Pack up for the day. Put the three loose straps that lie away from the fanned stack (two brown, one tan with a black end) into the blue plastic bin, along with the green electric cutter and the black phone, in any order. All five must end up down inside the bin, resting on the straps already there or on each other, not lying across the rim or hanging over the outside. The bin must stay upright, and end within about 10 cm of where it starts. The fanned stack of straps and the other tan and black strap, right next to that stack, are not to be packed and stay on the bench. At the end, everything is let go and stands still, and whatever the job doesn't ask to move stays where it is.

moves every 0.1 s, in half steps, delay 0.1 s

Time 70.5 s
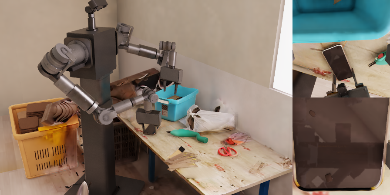C520 R506729716507597525596501471073e439672650 L539679762494600493578500437080e538625842

R500502500500500500514e512498481
R504502494499500498509
hold
hold
hold
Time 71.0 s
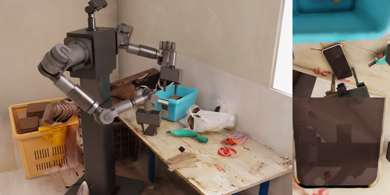C520 R506729716507597525596501470082e440672648 L539679762494600493578501437080e538625842

hold
R500488500
R500476500
R502470499
R502470499
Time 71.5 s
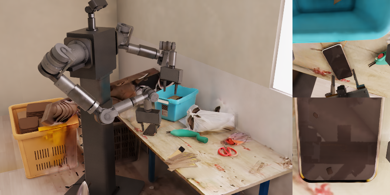C520 R506727716507597525596501470082e441672648 L539679762494600493578501437080e538625842

R503482501e520490484
R501494502e515492484
R502500495
hold
hold
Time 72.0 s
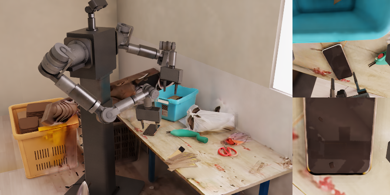C520 R506724716507597525596501470082e444670644 L539679762494600493578501437080e538625842

hold
R509500473498500501500e506498487
R534494400495500504500e516496450
R562480312494502506500e524488402
R578454240496504506500e527478363
R575424203499506503500e523466341
R561398197501506497500e513454336
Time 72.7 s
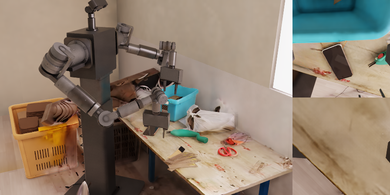C520 R517717676502597523596504472082e448667625 L539679762494600493578500437080e538625842

R540386224504504492500e502448348
R520394280503504490500e496452378
R507428361502504493500e494466425
R502470442e497486469
R502494487
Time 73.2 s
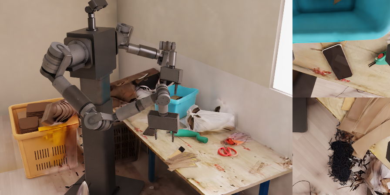C520 R524694623508597525595500470082e449657596 L539679762494600493578501437080e538625842

hold
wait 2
L497504491500508500500e502498493
L485516469502526499500e511490473
L469530445503548497500e523476445
L456542431505564496500e528466424
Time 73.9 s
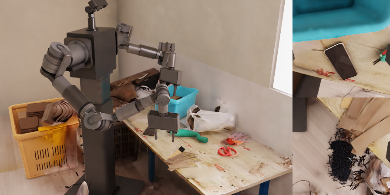C520 R524694622508597525595500470082e448657595 L537681758494600495569501428080e539623838

L450550431509574495500e527458409
L451554441511576494500e523454405
L458550456511568494500e517456413
L472540474509554495500e511462430
L483526487507532495500e506476457
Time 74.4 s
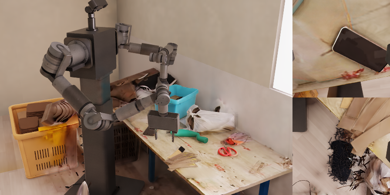C520 R524694622508597525595500470082e448657595 L525694744497600505513505401080e545614818

L494510496503512497500e501490480
hold
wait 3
Le500500500
L499502498501506502500e499500498
L496506495501514502500e500500494
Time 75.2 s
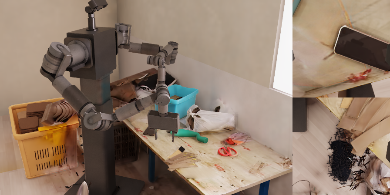C520 R524694622508596525595500470082e448657595 L524697743500600507502507400080e546611813

L495510491498520501500e499500492
L494512489499526503500e498500490
L491516488499532503500e500500487
L490518484499538503500e498500484
L488520485499542503500e498500482
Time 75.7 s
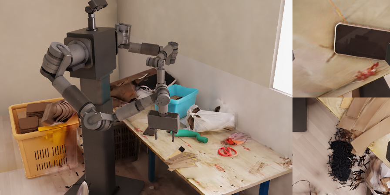C520 R524694622508596525595500470082e448657595 L522700740499600506478506403080e545611810

L488520485499544503500e500500481
L486522486499548503500e499500479
L486524484498550501500e498502477
L485526482498552501500e498502477
L483526483499554503500e497502475
